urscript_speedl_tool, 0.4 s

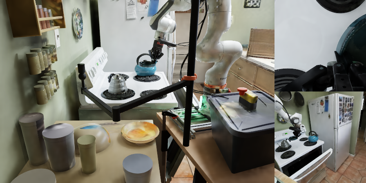R 122 363 1603, -24 96 -16, -83 -28 -48, 7. Camera 559, 0 35 94, 100 0 0

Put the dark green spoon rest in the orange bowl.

speedl(in_tool([0.001, 0.000, 0.000, 0.00, 0.00, 0.00]), a=5)
rq_move(255)
